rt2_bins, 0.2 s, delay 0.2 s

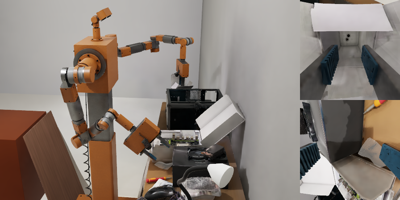R 381 -399 103, 77 -1 -64, -64 1 -77, 88. L 466 426 181, 0 1 -100, -29 96 1, 34. Camera 473 -1775 862, -10 93 -34, 99 10 0

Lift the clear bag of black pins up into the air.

0 128 128 128 128 128 128 0 127 129 137 128 128 128 158
